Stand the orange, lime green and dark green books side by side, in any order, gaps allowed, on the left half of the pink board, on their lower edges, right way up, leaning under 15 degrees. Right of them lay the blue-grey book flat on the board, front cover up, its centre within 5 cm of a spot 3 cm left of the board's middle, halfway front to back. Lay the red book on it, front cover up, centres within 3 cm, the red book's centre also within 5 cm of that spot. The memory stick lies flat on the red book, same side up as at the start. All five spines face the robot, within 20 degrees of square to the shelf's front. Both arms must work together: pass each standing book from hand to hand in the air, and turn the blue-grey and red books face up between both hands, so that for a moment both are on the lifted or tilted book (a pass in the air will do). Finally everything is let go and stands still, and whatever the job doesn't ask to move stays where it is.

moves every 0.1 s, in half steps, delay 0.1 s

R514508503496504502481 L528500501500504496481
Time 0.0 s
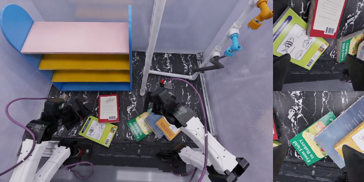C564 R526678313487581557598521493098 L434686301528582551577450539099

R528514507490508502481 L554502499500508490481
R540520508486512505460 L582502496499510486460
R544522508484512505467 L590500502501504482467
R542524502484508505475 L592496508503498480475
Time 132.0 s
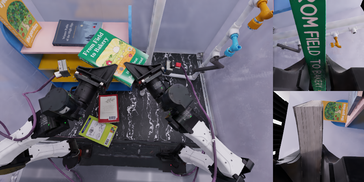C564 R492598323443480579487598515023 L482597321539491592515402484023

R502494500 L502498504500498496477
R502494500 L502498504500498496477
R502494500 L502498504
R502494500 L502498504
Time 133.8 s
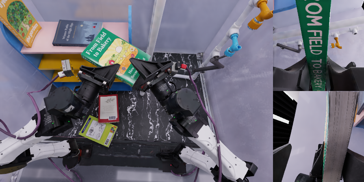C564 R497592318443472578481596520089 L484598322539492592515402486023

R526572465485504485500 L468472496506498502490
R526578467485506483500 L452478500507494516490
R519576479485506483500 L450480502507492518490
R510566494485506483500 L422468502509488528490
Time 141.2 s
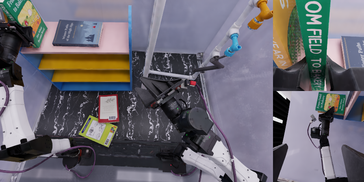C564 R504602307442480579487598515096 L389602372498492600600500502023

L503500486504500502490
L505506484
L505510484498500500490
L505514484
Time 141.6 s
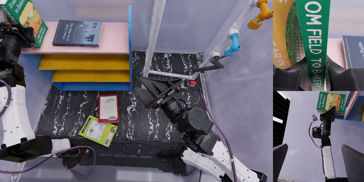C564 R504602307442480579487598515096 L389603373498491600600501502023

L505514484
L505512484
L503512484
L503512484
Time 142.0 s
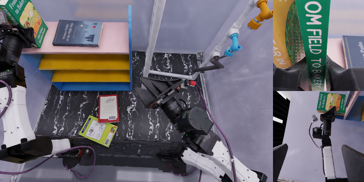C564 R504602307442480579487598515096 L389603373498490599600501502023

L503512484
L505512486
L505512486
L504512492
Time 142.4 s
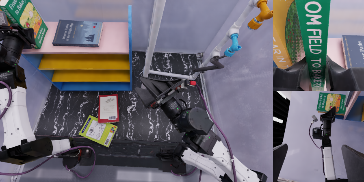C564 R504602307442480579487598515096 L389603372498490599600501502023

L500512496
L500512500
L500512502
L500510502
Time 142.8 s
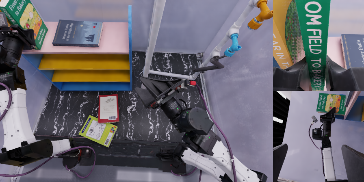C564 R504602307442480579487598515096 L390603371498490599600501502023

L500510502
L500510502
L500510502
L500510502
L500510502
L500510502
L500510502
L500508502
L500508502
L500508502
L498508502
L500508502
L500508502
L502506502496500498514
L502504502498500498511
L502504492498500498513
L503492484
L504484468506500502500
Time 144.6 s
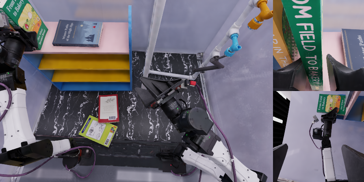C564 R504602307442480579487598515096 L390606370498495600600500502034

L504480456508500502500
L505480442508500502505
L501482436508500502505
L499480428508502502507
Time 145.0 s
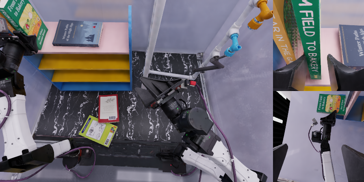C564 R504602307442480579487598515096 L391606363497495600600500503037

L499478432506502502500
L499478440
L500486460
L500474462
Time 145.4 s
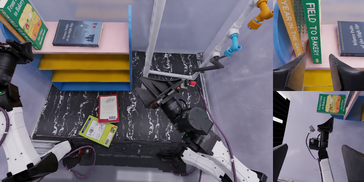C564 R504602307442480579487598515096 L391603351497493600600501503042

L498458456
L496458466
L499454476508502500500
L504470494506502500500
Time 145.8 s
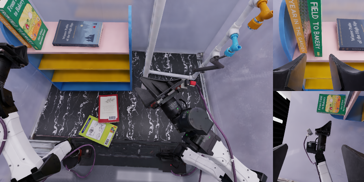C564 R504602307442480579487598515096 L391600345497495600600501503042

L500484502
L496480504506500500500
L496474504508500502500
L496474504510500502500
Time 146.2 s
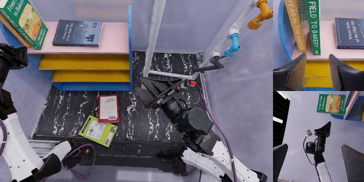C564 R504602307442480579487598515096 L392600344498496600600500502042

L496480504508500502500
L496486504506500502500
L496490502
L496494502
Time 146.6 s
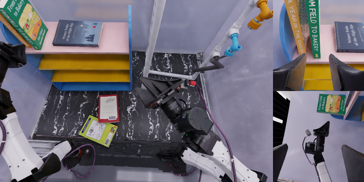C564 R504602307442480579487598515096 L392597345498493600600500502042

L498496500
hold
hold
hold
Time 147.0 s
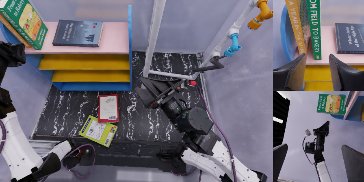C564 R504602307442480579487598515096 L391597345498492600600500502042

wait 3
R494504496506498494500 L504514498496500498500
R490508492511496487500 L508526498490500496500
R481516489523494477490 L512542495484502495493
R475518483533492468490 L520558493478502493493
R471516479538490464487 L524570489474502491489
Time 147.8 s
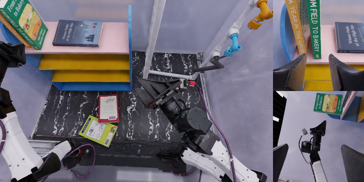C564 R503604307441481579493598518091 L391598345498494600600499502039

R471512475544490462493 L527576487470502491493
R473510473546488462489 L525584487468502492490
R471512473548488462493 L522592489466500492494
R471512471550486464489 L520596489464500492490
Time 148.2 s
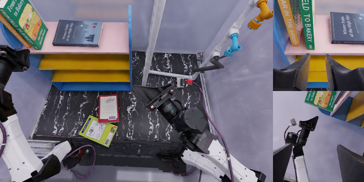C564 R500609306435481574510594533078 L395603343500502600600495500027

R473512471550486464493 L520600489464500494494
R473514469552486464489 L519598487464500494490
R475512469552486466493 L521598487464502494494
R475514469552486466489 L521594485464502496490
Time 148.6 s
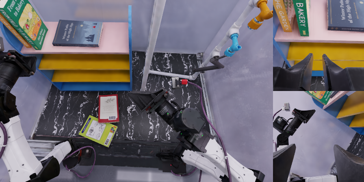C564 R496613304429480567524583550067 L398612341502514599600491500017

R475514471553486468493 L521594485464502496494
R477514471555488467489 L521594483464502496493
R477516473555488467493 L523594481464502496500
R477518475555488467490 L523592481466502496492
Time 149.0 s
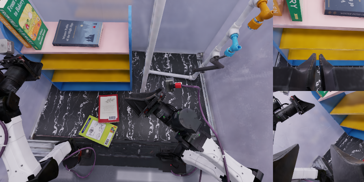C564 R494618302423481560535566566055 L401620340504526596599488499006

R479518475555488467494 L523592479466502496495
R479520477555488469500 L523590479466502496500
R479524479555486467500 L523588479466502496500
R479526481555486469500 L525588479466504496500
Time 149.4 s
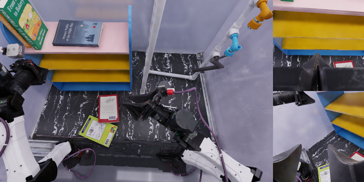C564 R491623300417482553542544579047 L405629338506537593599486499000

R479526481555486469500 L525590477464504494500
R479528483555486469500 L525590477464502494500
R477530485555486469500 L527590475464502494500
R477532487555486469500 L527592477464502494500
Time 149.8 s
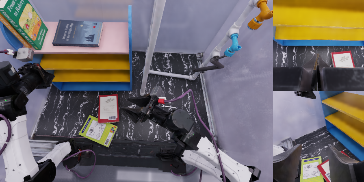C564 R490629299412486546543519588047 L408637336509547588599484499000

R475538489553486470500 L525594475464502492500
R475542489553486470500 L525592473464500492500
R474544491553486470500 L527590473462500492500
R474544493553486470500 L529590471462502492500
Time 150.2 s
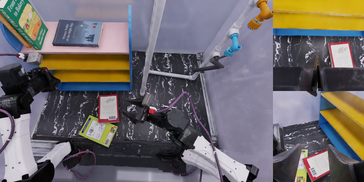C564 R488636299409491540540494591047 L411645334511557582598480500000

R476542495553486470500 L529590471462502494500
R476544497553484470500 L527596469460502494500
R476548497553484470500 L528596467460502494500
R474552497553484470500 L526594467460500492500
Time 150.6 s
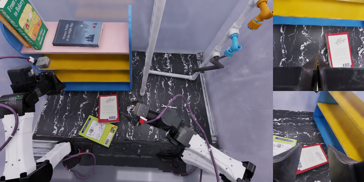C564 R486644300406499535533468589047 L415654332515566574597477501000

R474554499553484470500 L526592465460500492500
R474552501553484472500 L528592465460500492500
R476550503553484472500 L530592465460502492500
R476552503553482472500 L530592463460502492500
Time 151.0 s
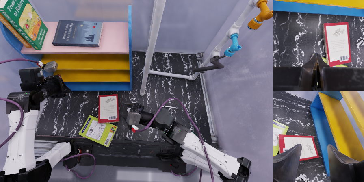C564 R483655301405509531522446581047 L418663330518574565596473504000

R476552503553482472500 L530590463460502494500
R476552505553482474500 L530588461460504492500
R476552505553482474500 L532588460460504492500
R476552505553482474500 L532588460460504492500
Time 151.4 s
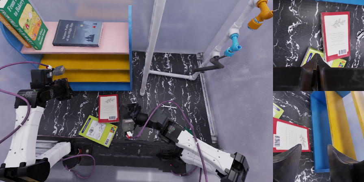C564 R482665303406518528507428569047 L422672327521581555595471507000

R476548507553482474500 L536586460459504490500
R476548507553482474500 L538584460459506490500
R478548511553484474500 L538580462461504488500
R480548511553484474500 L538580462461506488500
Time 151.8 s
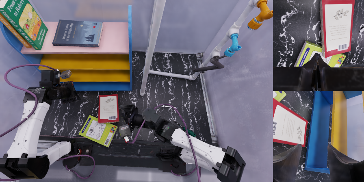C564 R480676305407528526490416553047 L425681325524587543594469511000

R483548513553484476500 L540578464463506488500
R485546513553484476500 L540576466465506488500
R484546511553484476500 L542574466465506488500
R486544511553484476500 L540572464465504488500
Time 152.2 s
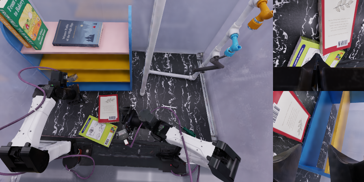C564 R479686307411536527473410533047 L429690323529591531593466514000

R486542509551484476500 L540572462465504490500
R488544509549484476500 L538572460465504490500
R488540507545484478500 L536570460469504489500
R488534505539486482500 L530562461472504491500
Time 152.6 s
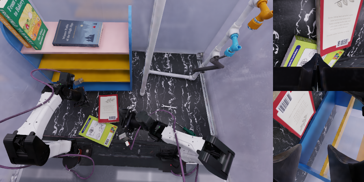C564 R479695309415544528458410512047 L433699322533592520592464518000

R488526501530488489500 L524556463478504493500
R488516499522490495500 L518546465482504495500
R488510499516492499500 L516542465484504497500
R488508497512494501500 L514538465484504497500
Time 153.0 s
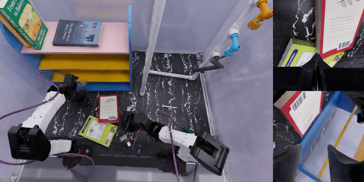C564 R479702309417547530450413500047 L435705321535593515591463520000

R488510497510496502500 L512538465484506497500
R490510496508496502500 L512538463484506497500
R488510497508496502500 L512540463484506497500
R490506496506496504500 L510534461484504497500
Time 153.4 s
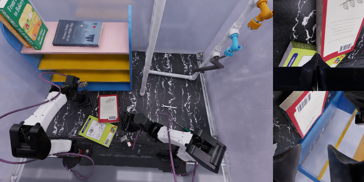C564 R479704309417548530449414497047 L436708321535592515590462520000

R490500496506496504500 L510528463484504499500
R490496494504496504500 L510522463486504499500
R490494496504496504500 L510520463484504499500
R490494494 L508520462484506499500
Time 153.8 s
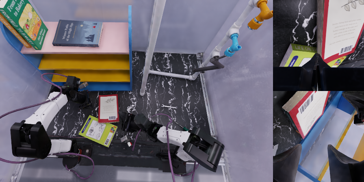C564 R479705310417547531449414496047 L436709321536592515590462520000

R490496494 L508520460484506499500
R492498494 L506518462484504499500
R494498496 L505510470488504499500
R496500498 L501504482492502498500
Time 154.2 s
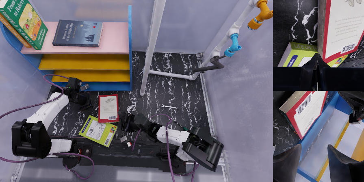C564 R478705309416546530450413494047 L437711318536593510590462520000

L502500490
L500500494
hold
hold
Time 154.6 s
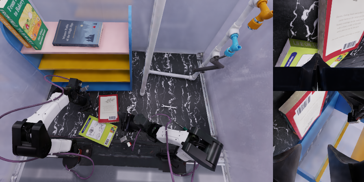C564 R478705309416546530451413494047 L437711317537593507590462521000

hold
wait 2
R496524496 L502518500
R492544494 L502532500
R490556494 L504540500
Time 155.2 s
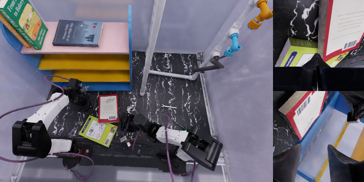C564 R477706309416546530450413493047 L437712315537593506590463522000

R492550496 L506536508
R492524502504502506500 L507528516508500500500
R490508506506504508500 L507522520510500500500
R494502508506504508500 L505518520508498500500
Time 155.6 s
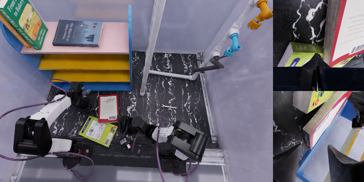C564 R476716307417549527448415494047 L438718313537593504590463522000

R496502508504504506500 L505516518508498500500
R498504508502504504500 L505516516508498500500
R498506506502506504500 L507518516506498500500
R498508506 L507518516506498502500
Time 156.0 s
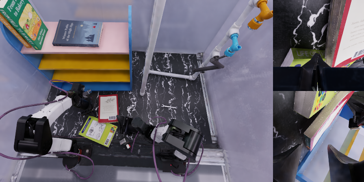C564 R475718307416547527450414493047 L438721314537593505590463521000

R498510506 L507518518506498502500
R500506506 L505512516506496502500
R502500508 L501506516506496502500
R502496508 L501502514504496502500
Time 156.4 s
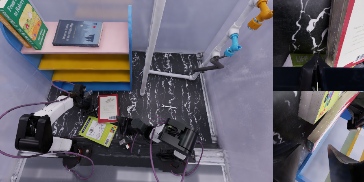C564 R474720307416546528450414492047 L439723314537593505591463520000

R504496508 L501502514
R504498508 L499502514
R504498508 L499502514504496502500
R504500506 L499500512504496502500
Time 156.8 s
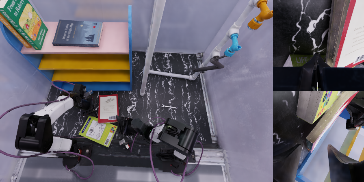C564 R474719307416546528450414492047 L439723314537593505590462520000

R504500504 L498500510
L498500506
L498500504
hold
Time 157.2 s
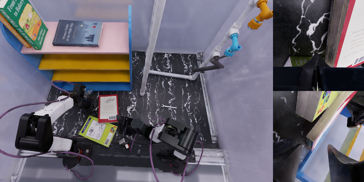C564 R475719308416545530451413493047 L439724315537593507590462521000

hold
hold
R494502502 L504500502
R488504505 L506504504502502500500
R480504503 L514502505
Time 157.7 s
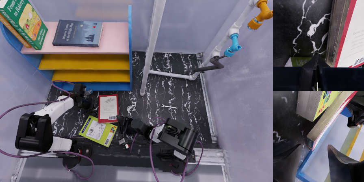C564 R475719308416546530450413494047 L439724316536593507591463521000

R470500503 L518502505
R464496502 L516502503
R462496502 L510500506
R464494504 L504500506502498498500
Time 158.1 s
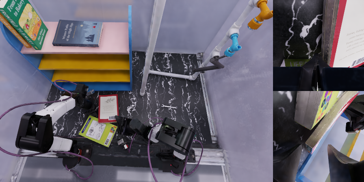C564 R472720307416545529451413493047 L441724316536593507591463519000

R466494504 L502498506
R468488505500500502500 L502498506
R468486505498500506500 L502498504
R468470505498500510500 L502498504
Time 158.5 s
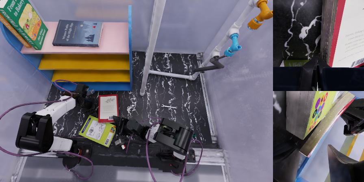C564 R469720307416545530451413493047 L441724316536593508591463520000

R464454506499500512500 L502498504
R460440504501498514500 L502498504
R456428502503498514500 L502498502
R450416502505498516500 L502498502
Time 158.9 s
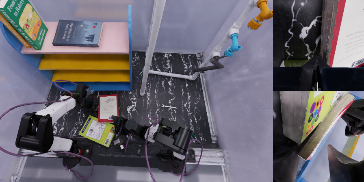C564 R468720307416546530451413497047 L441724316536593508591463520000

R444406501507496516500 L504498502
R440410501507496514492 L504498502
R442418501507496512492 L504498502
R462448502504498510460 L504498500
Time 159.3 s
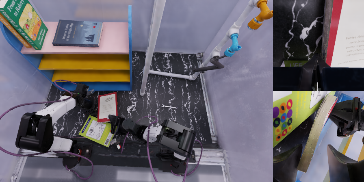C564 R463714307415544529453412496043 L441724317536593509591463520000

R480472503504498508460
R490478504504498508471
R488478503504498508488
R490456502506496508488 L492490496
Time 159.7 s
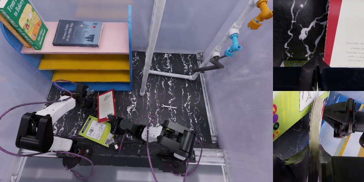C564 R461712307415543530454411497014 L442724317536593509591463520000

R492440504506496508488 L482482495
R492438502506496506490 L482482495498500500500
R500410506506496508490 L476450493
R506386508508496510490 L470420493
